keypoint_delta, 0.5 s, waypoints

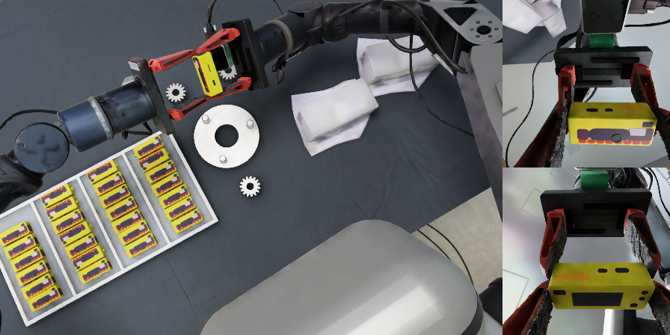R -52 607 248, -66 -46 -59, 28 58 -76, 60. L -76 611 242, 82 27 51, -28 -59 76, 60. Camera 919, 0 98 18, 100 0 0

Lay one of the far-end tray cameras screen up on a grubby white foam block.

R500500500504508489496493509 L500500500493484520508515480
